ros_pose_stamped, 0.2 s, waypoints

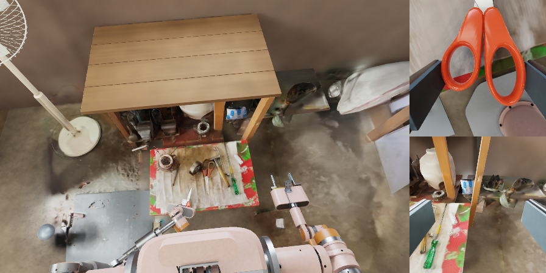R 373 -408 358, 94 1 -34, 2 -100 3, 78. L 347 84 37, 26 -11 -96, -34 -94 1, 66. Camera 1 -23 1516, 48 -3 -88, -10 -99 -2
right_pose: {position: {x: 0.3726, y: -0.4077, z: 0.3576}, orientation: {x: 0.817, y: 0.016, z: 0.576, w: 0.006}}
right_gripper: {position: 0.0780}
left_pose: {position: {x: 0.3469, y: 0.0843, z: 0.0369}, orientation: {x: 0.975, y: -0.172, z: 0.137, w: 0.031}}
left_gripper: {position: 0.0656}

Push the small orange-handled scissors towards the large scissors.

right_pose: {position: {x: 0.3738, y: -0.4097, z: 0.3568}, orientation: {x: 0.817, y: 0.016, z: 0.576, w: 0.007}}
right_gripper: {position: 0.0774}
left_pose: {position: {x: 0.3545, y: 0.0593, z: 0.0261}, orientation: {x: 0.985, y: -0.105, z: 0.138, w: 0.017}}
left_gripper: {position: 0.0612}
